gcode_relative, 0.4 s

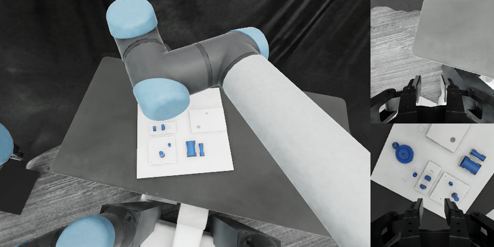R 388 155 263, 0 0 -100, -71 -71 0, 31. L 164 506 268, 0 0 -100, 26 -96 0, 29. Camera 143 26 758, 37 7 -93, 18 -98 0

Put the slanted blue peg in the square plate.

M2
